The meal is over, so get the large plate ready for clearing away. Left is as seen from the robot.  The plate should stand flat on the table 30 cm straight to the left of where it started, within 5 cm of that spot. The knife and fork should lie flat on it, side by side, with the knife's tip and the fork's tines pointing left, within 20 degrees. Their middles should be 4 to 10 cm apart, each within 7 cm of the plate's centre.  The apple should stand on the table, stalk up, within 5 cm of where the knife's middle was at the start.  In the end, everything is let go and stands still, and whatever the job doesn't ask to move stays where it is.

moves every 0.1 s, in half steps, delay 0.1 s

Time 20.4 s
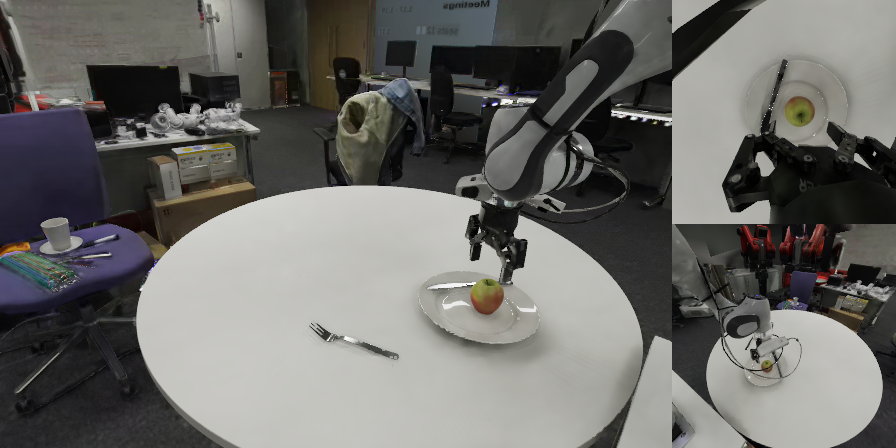C525 R580619430500600501537501407087e616472355

R506560499
R503554503
R501548506
R502540508
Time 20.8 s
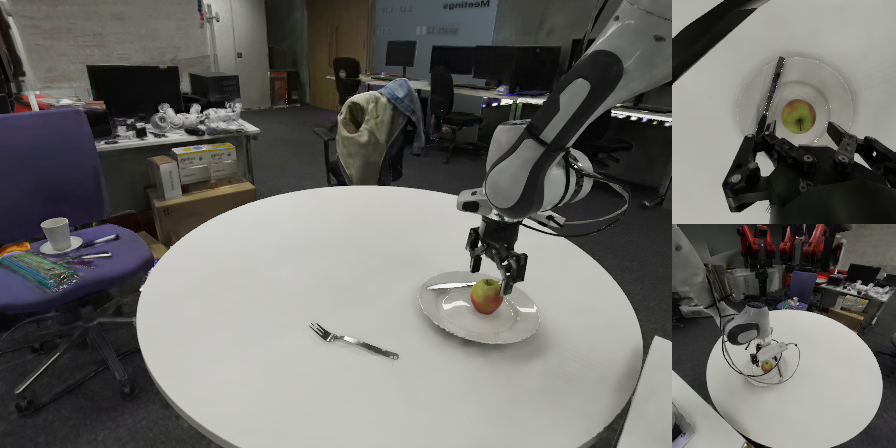C525 R581625429500600501537501407087e615474359

R502532510
R500528510
R501526512
R501526512
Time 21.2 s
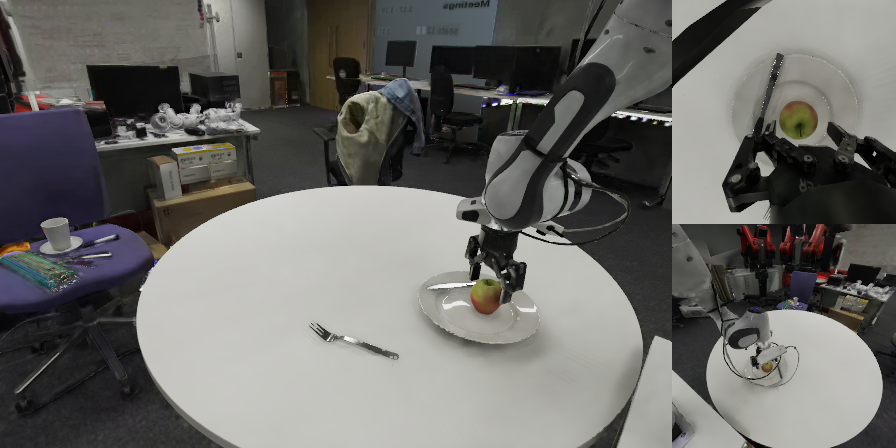C525 R581630428500600501537501407087e613476362

R501526514
R501520514
R501516514
R502512516
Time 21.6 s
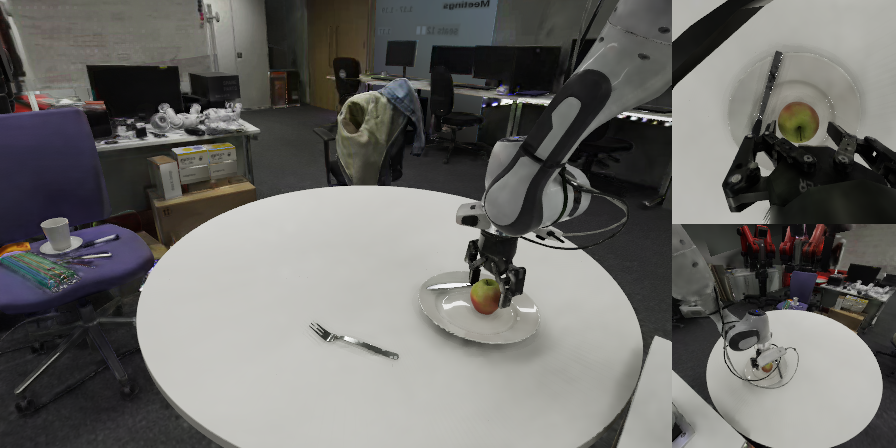C525 R581632428500600501538501407087e613477364

R502508516
R502508516
R501508514
R501508512
